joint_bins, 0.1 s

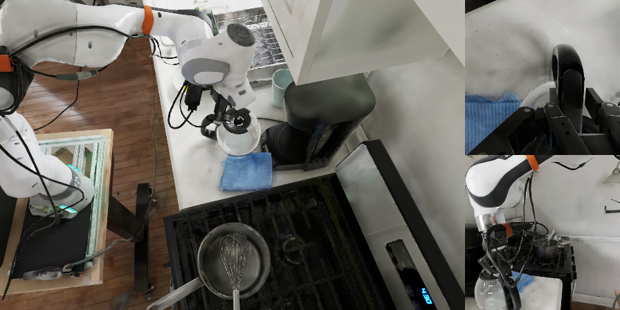R joints 26 11 -15 -108 7 109 22, 539 132 148, -20 5 -98, 23 97 0, 35. Camera 536 -408 958, 4 44 -90, 99 -10 0

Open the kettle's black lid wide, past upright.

128 128 128 128 128 128 128 123
